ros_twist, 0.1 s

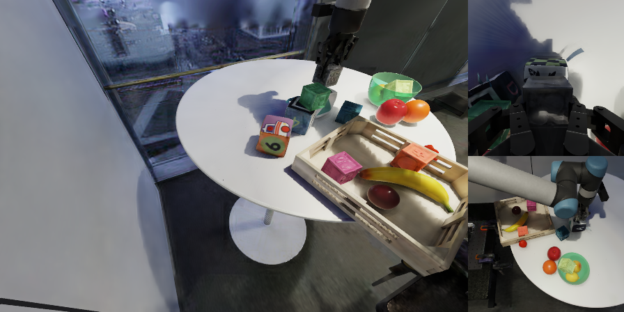R 690 39 140, 0 0 -100, 7 -100 0, 42. Camera 284 534 378, 63 -28 -73, -41 -91 -1

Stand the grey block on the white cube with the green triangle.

twist: {linear: {x: 0.004, y: 0.003, z: -0.068}, angular: {x: 0.00, y: 0.00, z: -0.06}}
gripper: {position: 0.002}
